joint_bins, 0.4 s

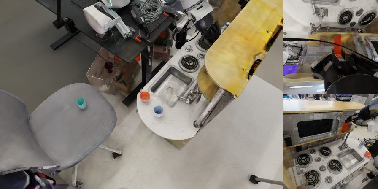R joints -22 27 22 -109 133 181 -146, 684 -58 335, 70 9 -71, -13 99 0, 33. Camera 802 -668 934, -30 34 -89, 74 67 0

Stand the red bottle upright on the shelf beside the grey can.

130 135 127 136 127 130 128 1
